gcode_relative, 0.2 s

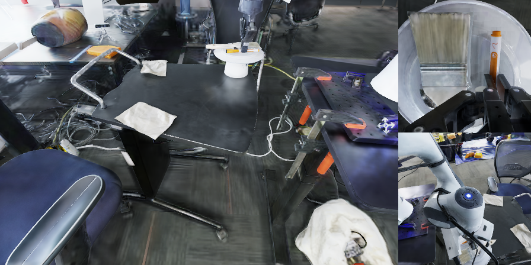R 369 -259 111, 0 0 -100, -18 98 0, 9. Camera 438 463 377, 10 -71 -70, -99 -13 -1

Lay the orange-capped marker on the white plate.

G91 G1 X-0.9 Y0.5 Z-0.4 A0.0 B0.0 C0.0 S0.0
